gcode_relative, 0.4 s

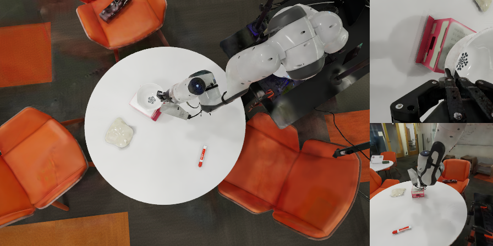R 643 -168 144, 34 -33 -88, 62 -63 47, 4. Camera 726 174 1297, -10 -15 -98, -84 54 0

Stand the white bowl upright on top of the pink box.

G91 G1 X14.9 Y-13.9 Z-3.6 A0.0 B0.0 C0.0 S0.0
